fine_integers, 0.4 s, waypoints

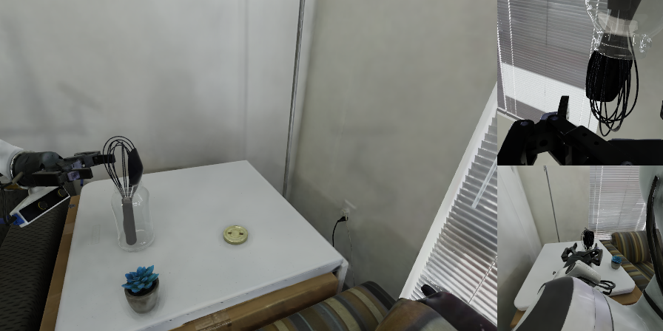R 610 182 211, 51 -85 12, 86 50 -10, 88. Camera 329 -352 486, 77 46 -44, 54 -84 5
60965,18224,21110,6753,13553,-9209,8780

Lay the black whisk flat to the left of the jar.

63676,14735,21910,6638,13654,-9014,8780
